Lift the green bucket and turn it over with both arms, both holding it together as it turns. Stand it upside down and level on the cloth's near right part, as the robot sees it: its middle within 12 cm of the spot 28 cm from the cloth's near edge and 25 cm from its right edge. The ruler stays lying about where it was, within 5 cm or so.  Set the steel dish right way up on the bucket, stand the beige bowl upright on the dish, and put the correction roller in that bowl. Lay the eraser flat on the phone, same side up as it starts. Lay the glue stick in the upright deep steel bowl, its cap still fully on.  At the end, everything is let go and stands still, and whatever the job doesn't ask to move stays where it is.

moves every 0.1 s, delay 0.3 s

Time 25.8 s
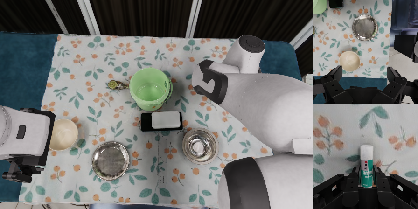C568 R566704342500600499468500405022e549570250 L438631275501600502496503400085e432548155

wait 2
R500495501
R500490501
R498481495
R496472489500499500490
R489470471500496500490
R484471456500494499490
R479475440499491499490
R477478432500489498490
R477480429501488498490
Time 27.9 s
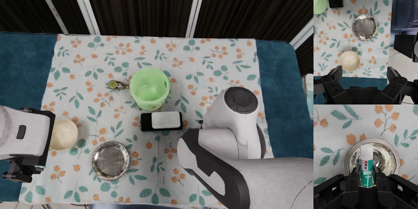C568 R544688292499600497491497400022e553544213 L438631275501600502496503400085e432548155

R500497507503499497490
R500497508503499497490
R500497508503499497490
R500498507
R500498505
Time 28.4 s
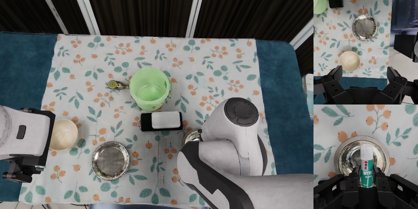C568 R543688288498600497493497400022e555542209 L438631275501600502496503400085e432548155

R501499504
R502499503
R502499502
R502499502
hold
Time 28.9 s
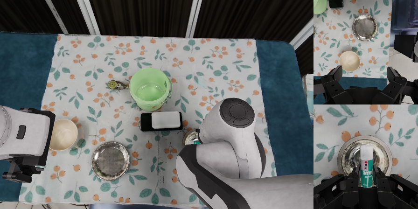C568 R543687289500600500494500400022e555542209 L438631275501600502496503400085e432548155

hold
hold
hold
hold
hold
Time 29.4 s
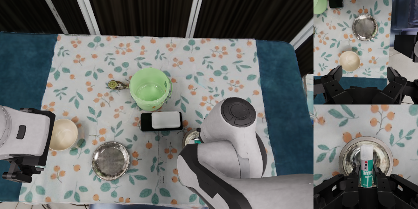C568 R543687290500600500494500400022e555542209 L438631275501600502496503400085e432548155

R498509500
R497517501
R497517501
R498523501
R499526502
R499527502
R499526502
R500524502
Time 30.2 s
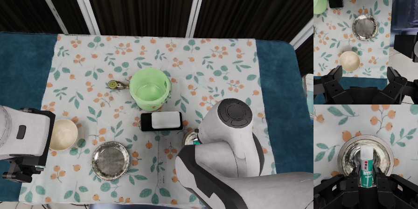C568 R543689289501600500495500400022e554543211 L438631275501600502496503400085e432548155

R500521503
R500520504
R500519504
R500517505
R501514505
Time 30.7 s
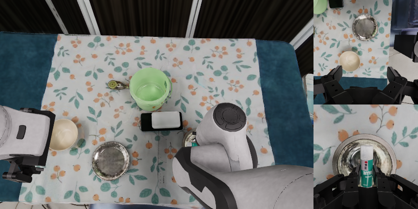C568 R542694289502600500494500400022e552545215 L438631275501600502496503400085e432548155

R501512505
R501511505
R500510505
R500510504
R500509504
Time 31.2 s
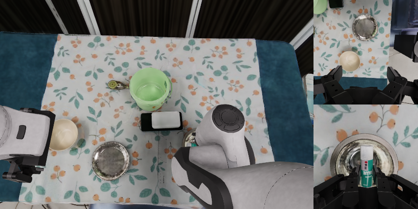C568 R542696289502600500494500400022e550546217 L438631275501600502496503400085e432548155

R501507503
R500504502
hold
hold
R499497499
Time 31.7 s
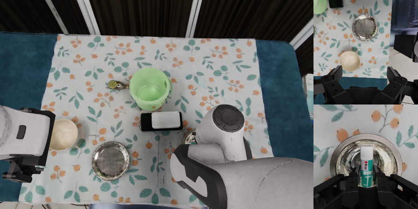C568 R543699290501600500494500400022e549547220 L438631275501600502496503400085e432548155

R499497499
R499497498
R499497498
R499497498
R499497498
R499497498
R499497498
R499497498
R499498498
R500498498
R500499497
R500500497
R500500496
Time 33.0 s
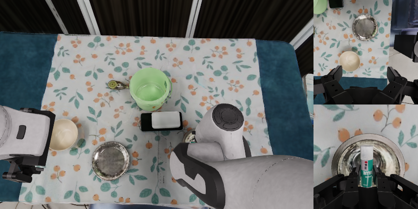C568 R542699291501600500494500400022e549547220 L438631275501600502496503400085e432548155

R500500497
R501500497
hold
hold
hold
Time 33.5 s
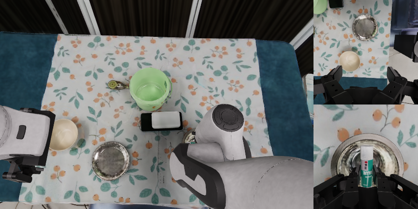C568 R542699290501600500494500400022e549547220 L438631275501600502496503400085e432548155

hold
hold
R501500501500501500516
R501500501500501500516
R501500501500501500516
R501500501500500500510
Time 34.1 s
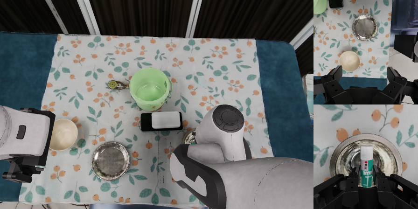C568 R542699290500600500494500400022e549547220 L438631275501600502496503400085e432548155

hold
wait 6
R500495501 L502505505500500498494
R500489501 L505510510500500495494
R499476502500500501500 L511522523501500489490
R499465504500499503500 L517535537502500482495
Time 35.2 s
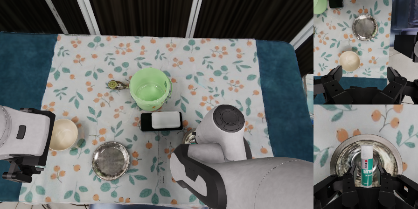C568 R543699290500600500494500400038e550547219 L438631275501600502496503400084e432548156

R496463514500498508500 L521547548501501478490
R494465524500496513500 L522555555500501476494
R491477537501495521500 L523558559499501476489
R490489547501495525500 L522558562500500476494
R489501554501494527500 L521556564500500477490
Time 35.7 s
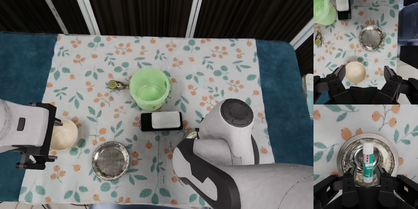C568 R541690291495600500493500400038e552544214 L443638283519598507497507400071e430545164

R489511558501494526500 L520555566501500478495
R489520560500494526500 L518556567501501479490
R488525561500494527500 L518557568501501479494
R487528562500494528500 L518558567501501479489
R487528562501495528500 L518558567501502478494
